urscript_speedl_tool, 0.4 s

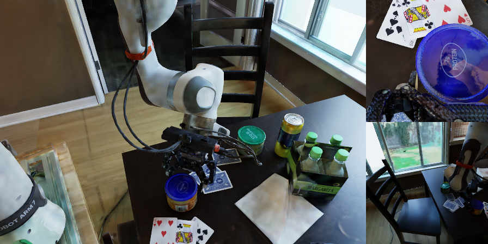R -23 597 396, -24 81 -53, -92 -1 40, 88. Camera 623, -3 66 76, 100 4 0

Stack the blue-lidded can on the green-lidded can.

speedl(in_tool([0.010, 0.003, 0.006, -0.01, 0.02, 0.01]), a=5)
rq_move(12)
